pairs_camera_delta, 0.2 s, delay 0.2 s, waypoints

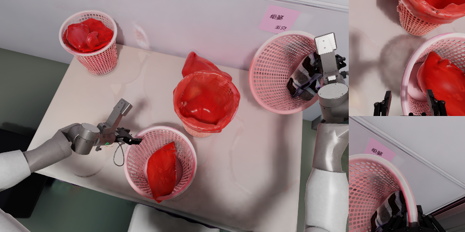R 499 -193 807, 34 -62 71, 85 -13 -52, 17. L -167 81 1000, 45 5 89, 77 49 -42, 64. Camera 1256, 0 -39 -92

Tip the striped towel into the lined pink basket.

R: position x=-180 y=-54 z=+1 rotation rx=+8.6 ry=+17.6 rz=-23.3 grip=-17 | L: position x=-1 y=+0 z=+0 rotation rx=-0.1 ry=+0.0 rz=+0.0 grip=+1
